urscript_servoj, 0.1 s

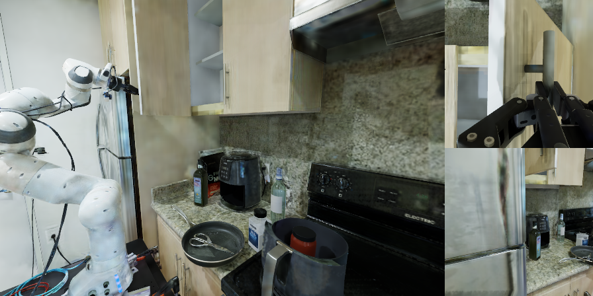R joints -14 -57 46 -100 -6 114 43, 265 382 702, 93 -12 -34, 13 99 0, 13. Camera -48 -737 549, 62 77 -15, 78 -62 -1
servoj([-0.2419, -0.9972, 0.8006, -1.7432, -0.1086, 1.9865, 0.7523])
rq_move(217)

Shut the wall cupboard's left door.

servoj([-0.2228, -0.9947, 0.7790, -1.7757, -0.1125, 2.0116, 0.7323])
rq_move(255)
